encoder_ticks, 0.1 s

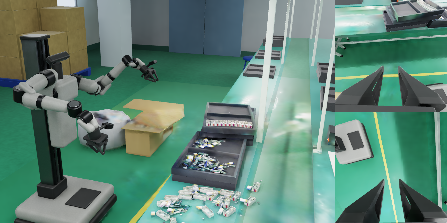R joints -60 78 -50 -94 16 16 -77, 493 -374 119, 7 26 -96, 97 -25 0, 34. L joints 18 64 76 -110 22 67 -76, 415 576 217, 79 -11 -60, -13 -99 0, 34. Torso joints 360. Base. Camera 1282 -1711 875, -30 89 -34, 95 32 0
1368,2933,1481,975,2227,2234,1173,34,2255,2777,2911,799,2301,2814,1187,34,360,0,0,2048

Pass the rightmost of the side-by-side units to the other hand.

1368,2933,1481,975,2227,2234,1173,34,2255,2777,2911,799,2302,2814,1187,34,360,8,-5,2050
